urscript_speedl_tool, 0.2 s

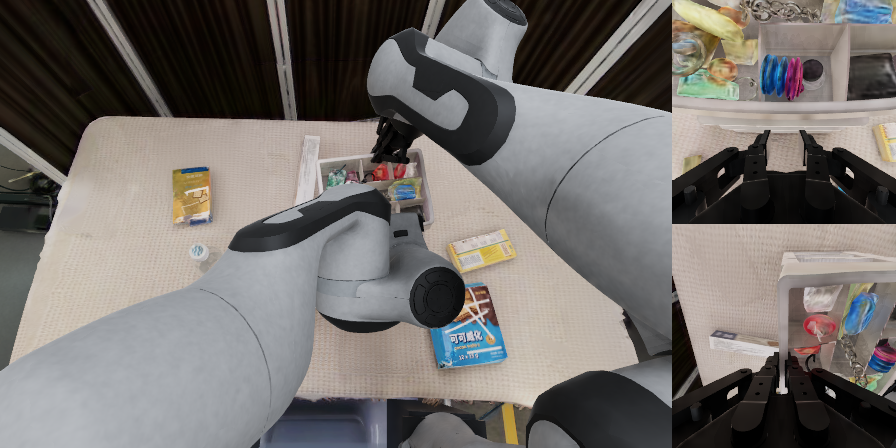R 90 610 393, -35 94 -2, 13 2 -99, 5. L 97 696 214, -6 90 43, 99 0 14, 31. Camera 849, 1 93 37, 100 -1 0

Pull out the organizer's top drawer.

speedl(in_tool([0.000, 0.000, 0.000, 0.00, 0.00, 0.00]), a=5) # right
rq_move(255) # right
speedl(in_tool([0.031, 0.000, 0.010, 0.02, 0.02, 0.00]), a=5) # left
rq_move(163) # left
